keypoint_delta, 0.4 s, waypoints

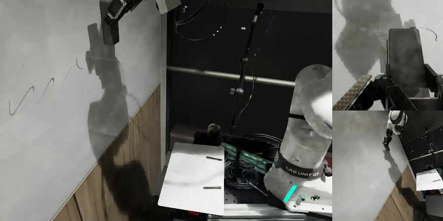R -156 146 722, -69 69 23, -31 0 -95, 48. Camera 683, 0 55 84, 100 0 0

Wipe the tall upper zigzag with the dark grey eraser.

R498525479509513473527511551
